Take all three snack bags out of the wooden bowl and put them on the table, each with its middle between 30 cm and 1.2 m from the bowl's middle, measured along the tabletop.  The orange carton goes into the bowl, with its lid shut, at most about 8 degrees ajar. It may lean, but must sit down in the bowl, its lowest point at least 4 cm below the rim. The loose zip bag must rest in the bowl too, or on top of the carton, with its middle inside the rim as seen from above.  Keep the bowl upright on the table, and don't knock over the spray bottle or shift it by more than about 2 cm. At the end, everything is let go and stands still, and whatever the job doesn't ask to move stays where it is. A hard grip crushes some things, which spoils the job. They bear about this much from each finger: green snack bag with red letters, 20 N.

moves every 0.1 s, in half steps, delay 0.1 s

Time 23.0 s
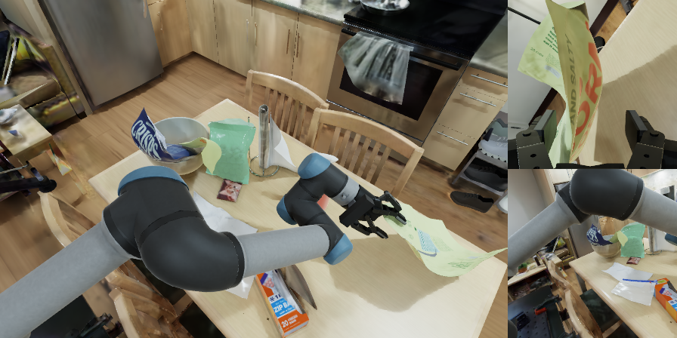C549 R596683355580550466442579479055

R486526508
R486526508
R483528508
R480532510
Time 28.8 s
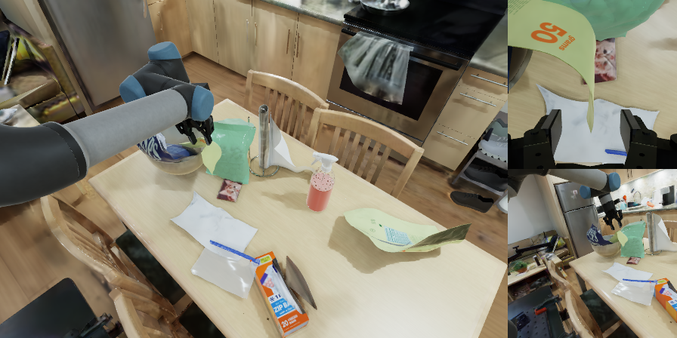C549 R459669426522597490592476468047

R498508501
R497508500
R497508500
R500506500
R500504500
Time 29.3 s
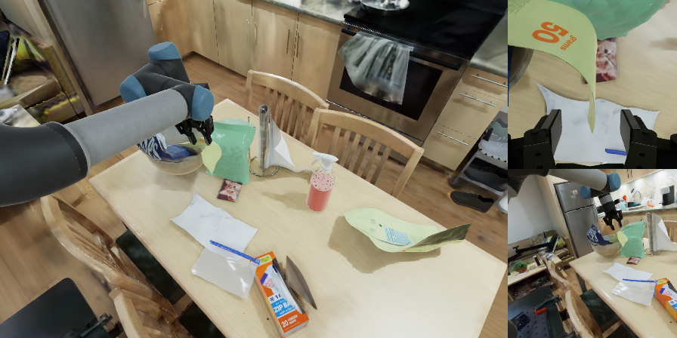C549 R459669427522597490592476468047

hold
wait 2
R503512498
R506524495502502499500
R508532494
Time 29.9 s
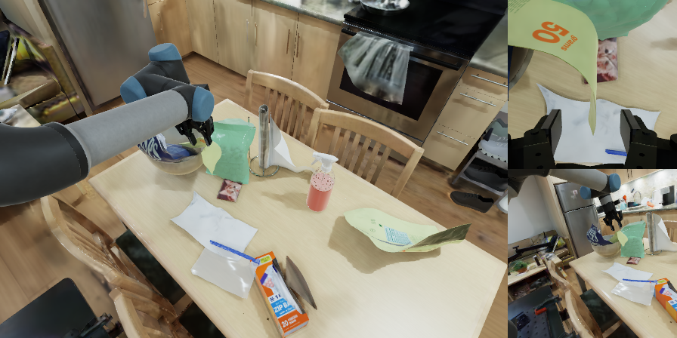C549 R459670426522597490592476468047

R509532493
R509534493500502500500
R508524494
R508524494
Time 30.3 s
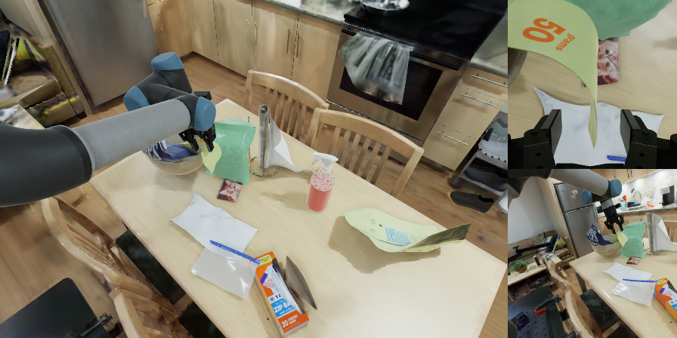C549 R460676426522597490591476467047

R508526494500504500500
R511534491
R511534491
R511534491
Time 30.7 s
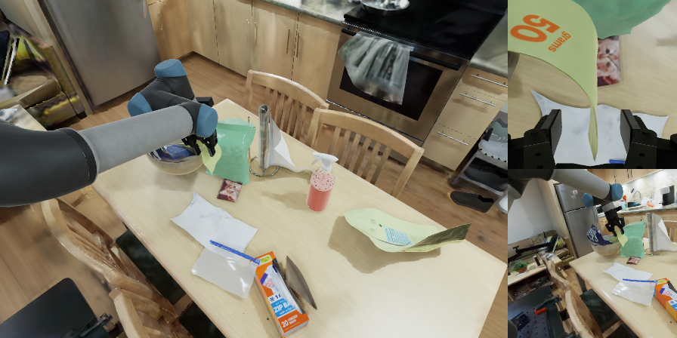C549 R461681425522597490591476466047

R508524494501502502500
R505512496501502502460
R503504498500502500460
R502502499500500500460
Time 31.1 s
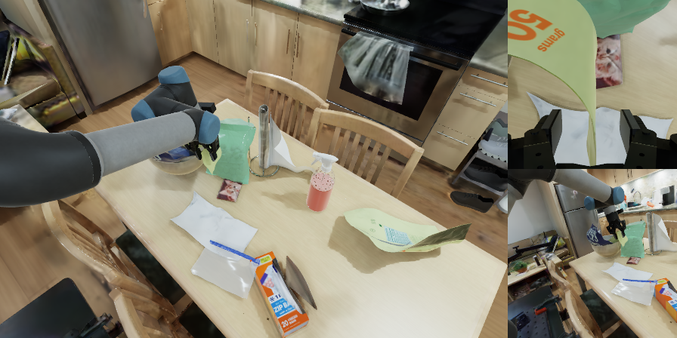C549 R462684424522597490591476465040

R502502499500500500467
R500500500500500500481
R502498499500500500491
R500498500500500500491
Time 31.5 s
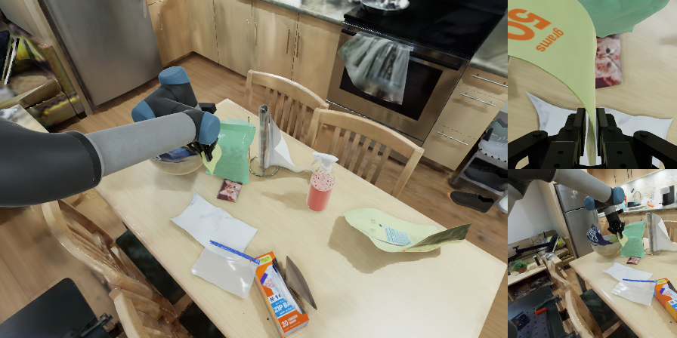C549 R462685424522597490591476465009

R500498500500500500491
hold
hold
hold
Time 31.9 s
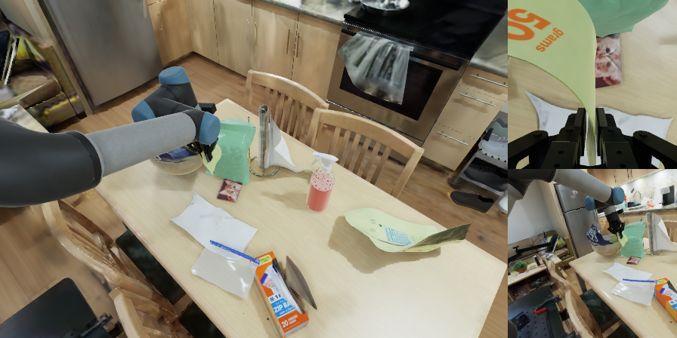C549 R462685424522597490591476465008

hold
R500454500
R500410500
R500376500
R501374502
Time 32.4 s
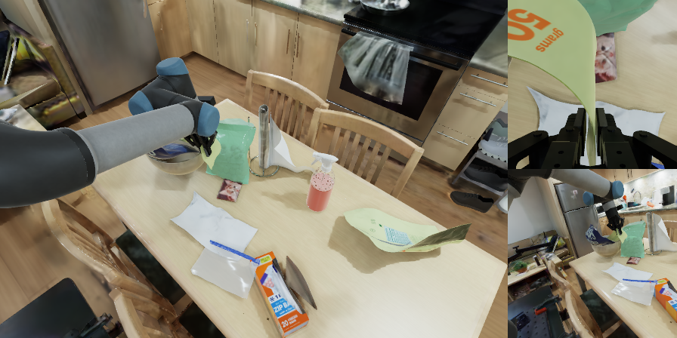C549 R462675423521597489591476465008

R503374498
R506374495501500502492
R518380481507504515492
R528386471511506530492
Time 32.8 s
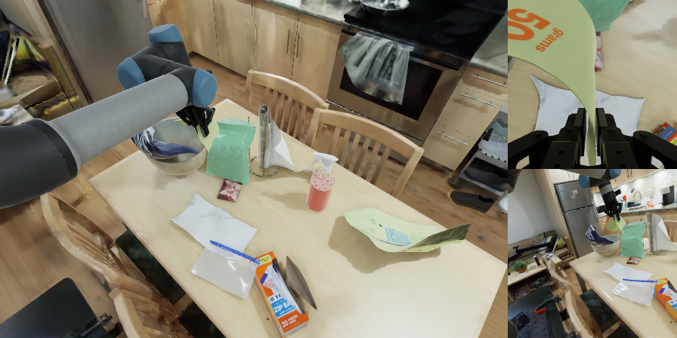C549 R463654423520597489591477465008

R521428476509506524492
R508466491503502510492
R500496500
hold
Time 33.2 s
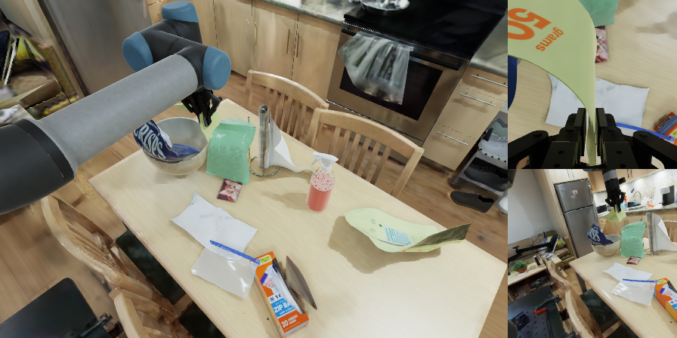C549 R465642419508599493592489462008

hold
hold
R518506491500500503492
R566528464496502511492
R632560422493504521492
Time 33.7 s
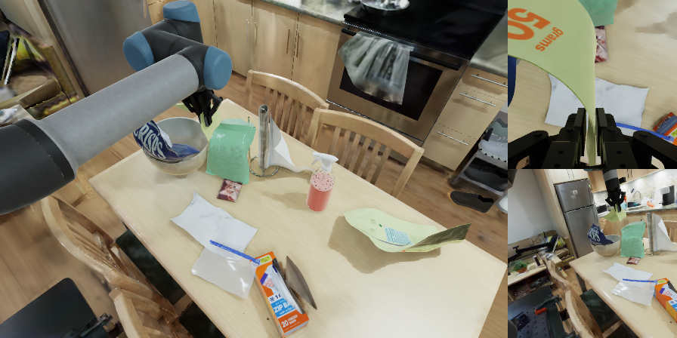C549 R468643418507599492592490462008

R688592373490504533492
R720610327495506542492
R646578378498504530492
R646580355503508533492
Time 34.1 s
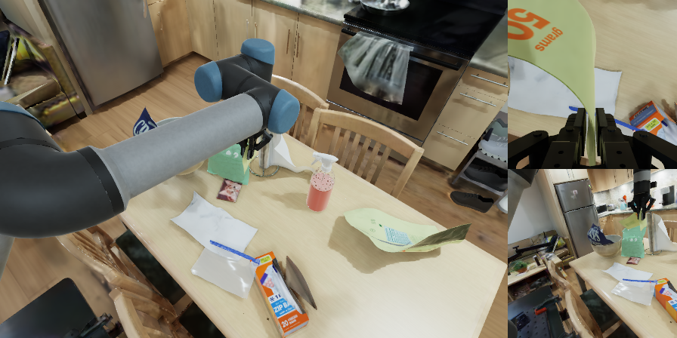C549 R500657395488599489591507459008

R654590321507510538492
R636580337508508532492
R615572339513508530492
R607572325518510529492
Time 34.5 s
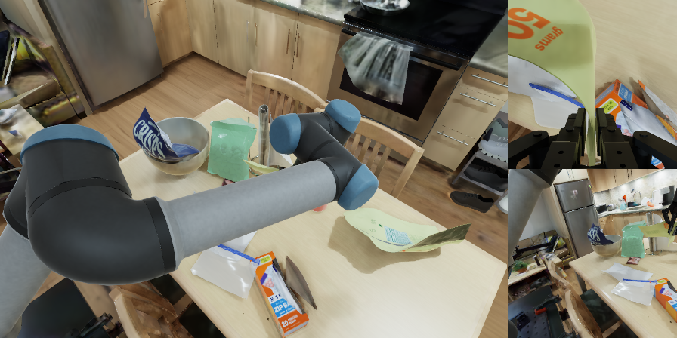C549 R524670368468595494586526456008

R627586276526516536492
R587566320523514526492
R550542385515510516492
R520520448506504508492
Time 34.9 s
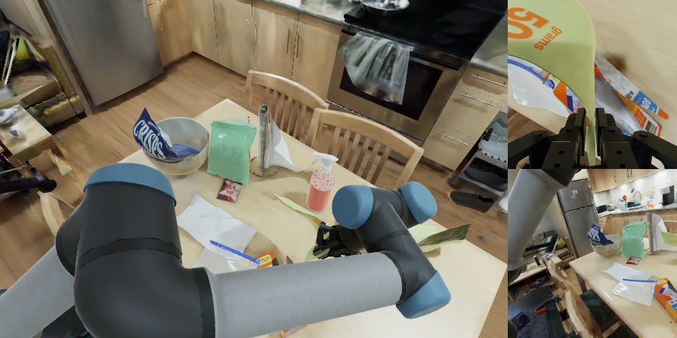C549 R542682335452587509576547454008

R504508489
R500506500
R500506500
R500506500
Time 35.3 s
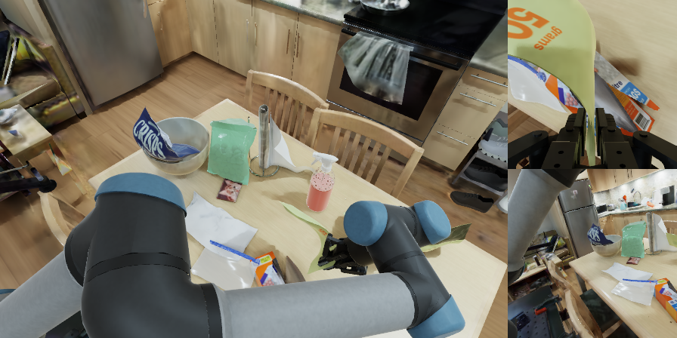C549 R544684331450586511574549454008

hold
hold
hold
R509512505
R534542517498504504492
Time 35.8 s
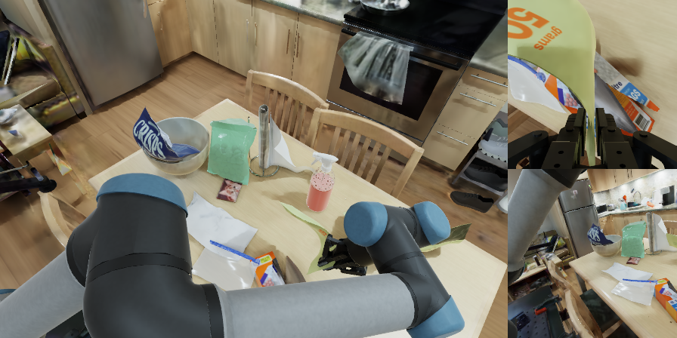C549 R544685331450586511574549454008

R558582528498508507492
R568610535496510508492
R557614534496508508492
R535584526497506505492
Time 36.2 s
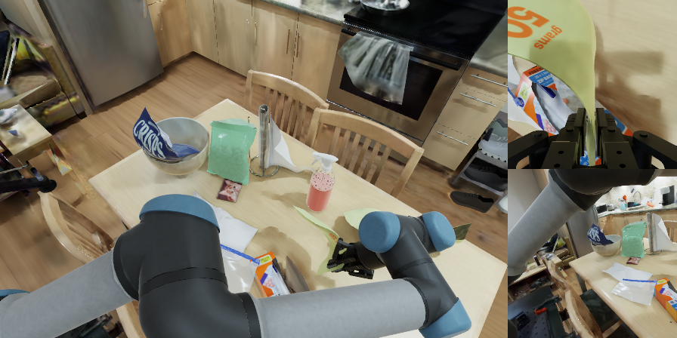C549 R554699335447584512570551450008

R513542513
R501510504
hold
hold
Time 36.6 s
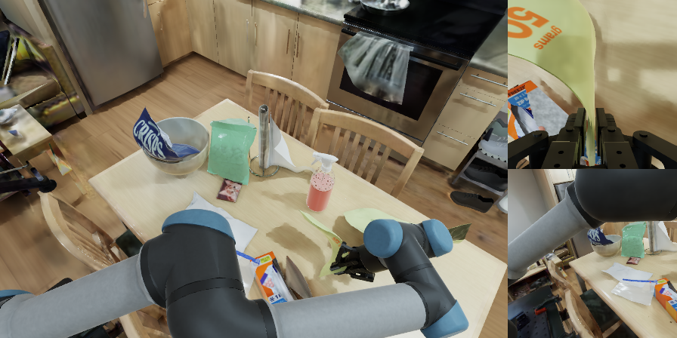C549 R557707337446583512568552448008

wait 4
R498512501
R498524501
R498534501
R498534501
R498528501
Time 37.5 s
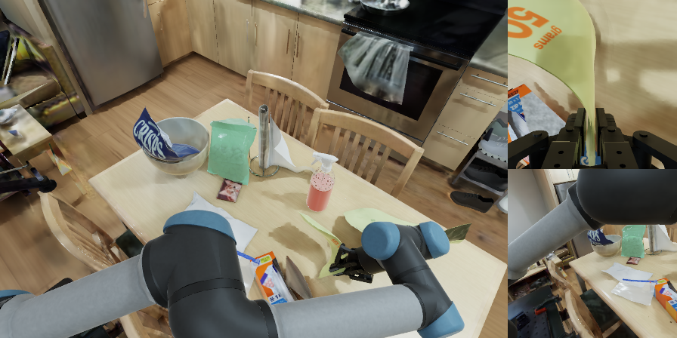C549 R557711338446583512568552448008

R520486497498500501540
R541448491498500501540
R542412492498500501540
R527404492500500500540
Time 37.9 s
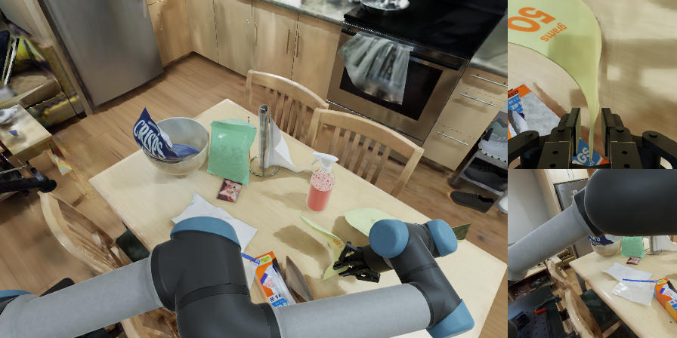C549 R561706337446583512568552448024

R515396493500500500538
R515398493500500500527
R511436494500500500516
R506476495
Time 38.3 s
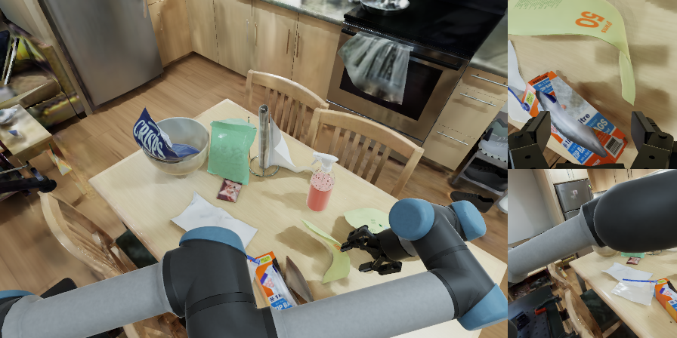C549 R564688337446583512568551448066

R502502496
R503500498
R503500498
R503500498
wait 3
R468476508498498504500
R463474508
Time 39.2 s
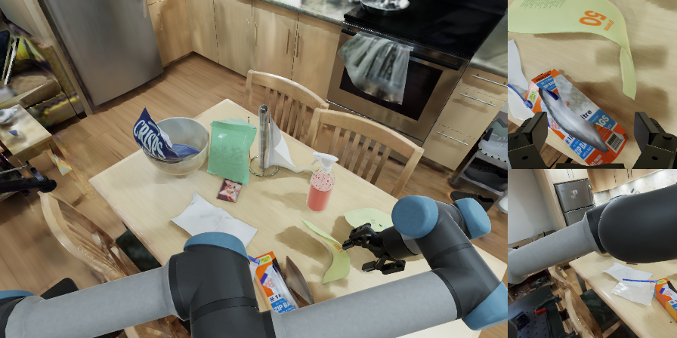C549 R564687336446583512568552448068

R431452513496498511500
R435446521491508505500
R418438529488516504500
R436444535482526496500
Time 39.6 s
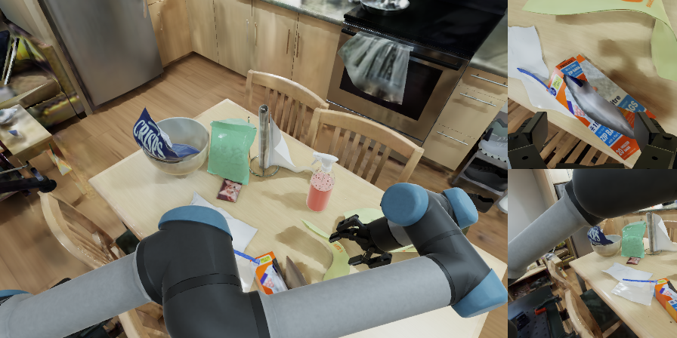C549 R553680339442581510564553445068

R447446539481532495500
R454448541478536492500
R452448540478536492500
R452448540478536492500
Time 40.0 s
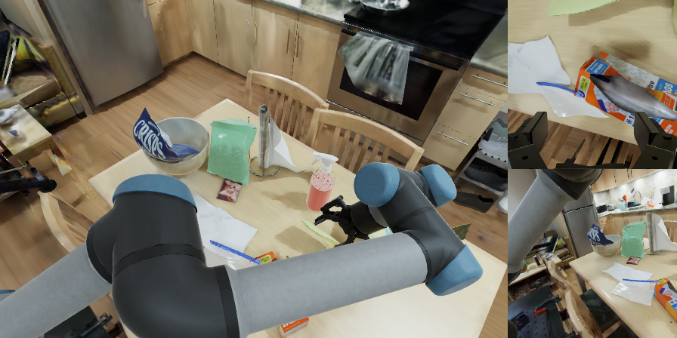C549 R544671345447584511553543427068

R451448538477536493500
R450448540478536492500
R450448540478536492500
R451448538478536492500
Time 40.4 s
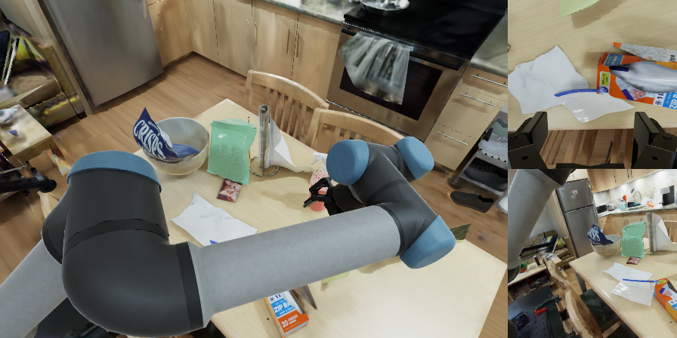C549 R535663352453588510536529411068

R451448538477536493500
R451448538477536493500
R451450538478536492500
R450450537478536492500
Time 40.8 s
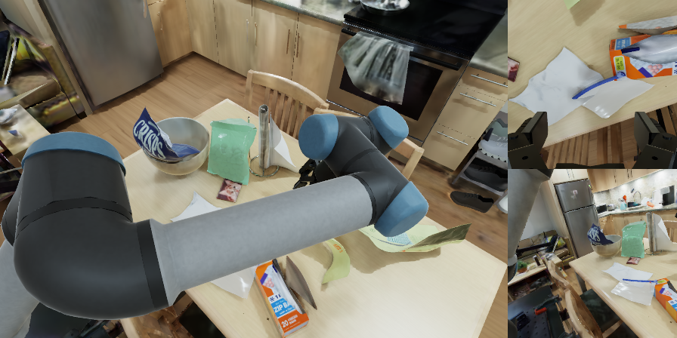C549 R527654358459591507515514402068

R450450537478536492500
R450448537479536493500
R450450537479536493500
R450450537477536493500
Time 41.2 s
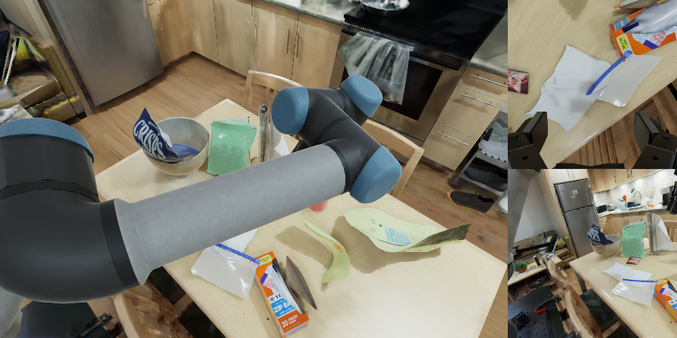C549 R519646365465593503492500400068

R450450537477536493500
R450446537478534492500
R450446537478534492500
R450446537478536492500
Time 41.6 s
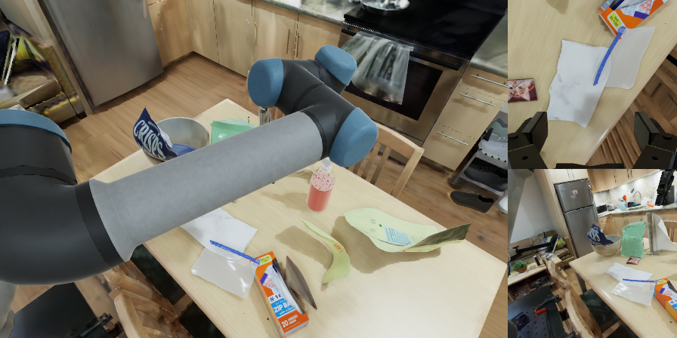C549 R511639372468595497470487406068

R450446537478536492500
R450450537478536492500
R450448537478536492500
R450452537477536493500
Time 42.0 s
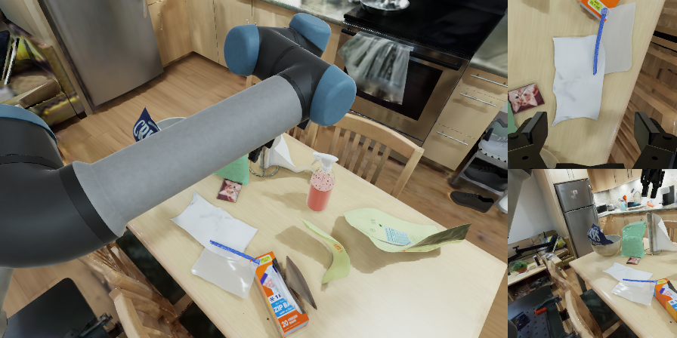C549 R502630378472595490449476418068

R450452537478536494500
R453454537478536494500
R452454535479536493500
R467472523485522494500
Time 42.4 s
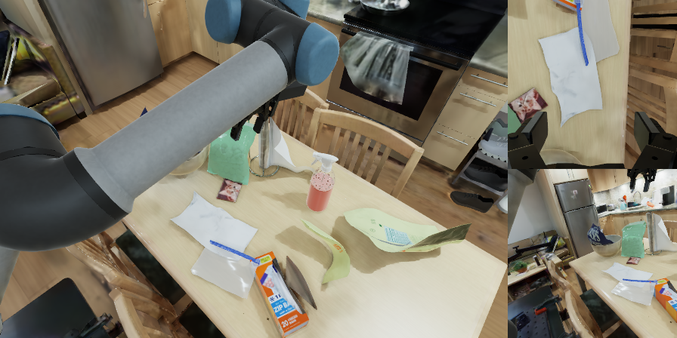C549 R494621385472595483430468436068

R483488511493510498500
hold
hold
hold
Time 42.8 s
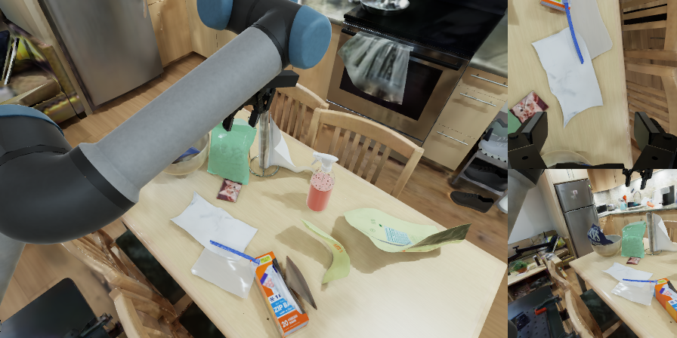C549 R491619387473594481425467442068

R472522535
R400578616
R302646704
R337616658
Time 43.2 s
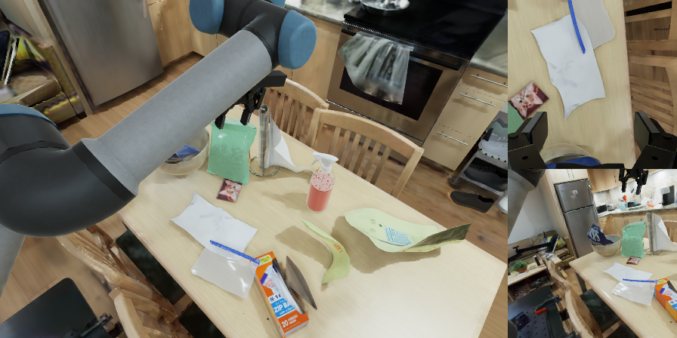C549 R481627399473594481425467443068

R298630654499502498500
R278632636
R304616616
R379568559498500501500
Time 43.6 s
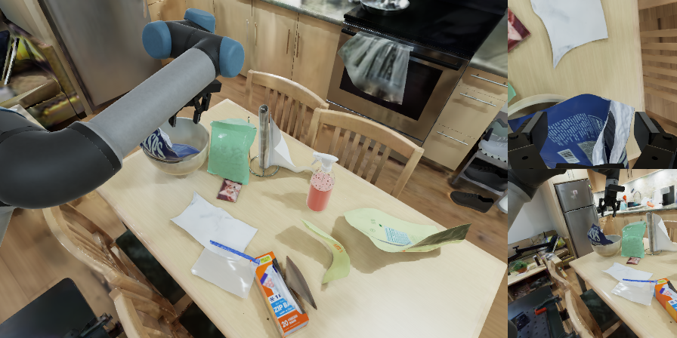C549 R443651428474594481424467443068

R456526519
R464520513
hold
hold
